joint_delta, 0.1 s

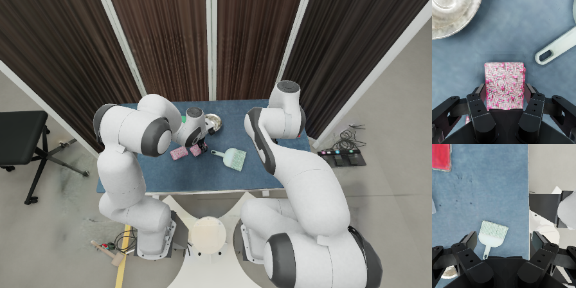R joints 0 -42 1 -154 -1 112 44, 320 -251 300, -3 -2 -100, -100 -2 3, 85. L joints -14 16 -8 -145 6 161 -22, 420 74 32, 0 0 -100, -77 -63 0, 59. Camera -158 -40 1133, 48 2 -88, 4 -100 0

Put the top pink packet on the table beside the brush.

L480521505524503496459481
